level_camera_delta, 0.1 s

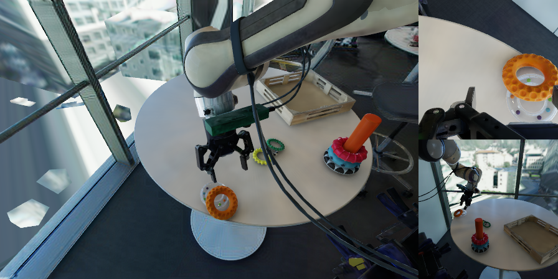R 56 450 302, 22 85 -48, -91 1 -41, 88. Camera 537, 0 72 69, 100 0 0

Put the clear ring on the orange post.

R452523502494505498500
